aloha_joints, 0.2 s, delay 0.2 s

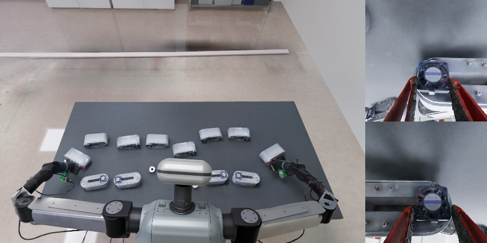R joints 12 101 -92 7 -28 148, 444 -557 70, 51 20 -84, -55 83 -13, 38. L joints -9 91 -92 -14 33 -144, 338 643 72, 41 -11 -91, 41 91 8, 39. Camera -129 7 1303, 57 1 -82, 5 -100 2
[-0.161, 1.582, -1.606, -0.236, 0.568, -2.519, 0.39, 0.208, 1.765, -1.599, 0.116, -0.484, 2.584, 0.39]

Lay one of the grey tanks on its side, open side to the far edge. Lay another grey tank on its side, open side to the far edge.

[-0.111, 1.583, -1.632, -0.338, 0.487, -2.520, 0.00, 0.179, 1.766, -1.621, 0.175, -0.425, 2.621, 0.00]
